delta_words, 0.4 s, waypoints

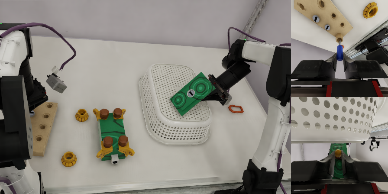R 295 603 616, -64 69 -33, 45 0 -89, 22. L -237 594 428, 1 100 -2, 70 -2 -71, 21. Camera 731, 14 71 69, 98 -19 0

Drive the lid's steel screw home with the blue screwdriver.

R right 0 tipaway 0 close 22 L down 14 away 5 tipaway 3 ccw 1 close 21
